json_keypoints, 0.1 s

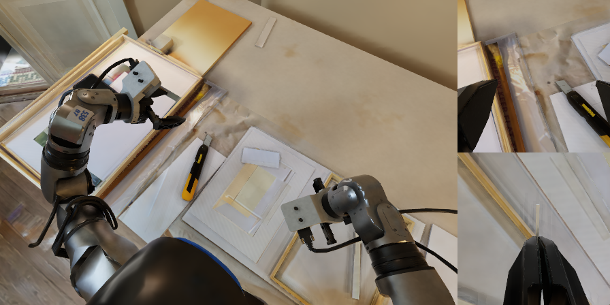R 273 -92 63, -19 16 -97, 64 77 0, 1. L 299 271 156, 74 -31 -60, -38 -92 1, 82. Camera 105 -8 606, 35 23 -91, 56 -83 0
{"right": {"points": [296.2, -111.1, 179.7, 266.7, -100.0, 63.4, 280.2, -83.8, 63.4]}, "left": {"points": [210.8, 308.7, 228.1, 279.5, 224.3, 156.5, 318.6, 318.3, 155.5]}}

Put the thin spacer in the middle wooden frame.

{"right": {"points": [306.4, -168.4, 178.1, 278.7, -147.1, 62.9, 295.2, -135.8, 62.7]}, "left": {"points": [210.7, 308.7, 228.1, 279.5, 224.2, 156.5, 318.6, 318.2, 155.5]}}
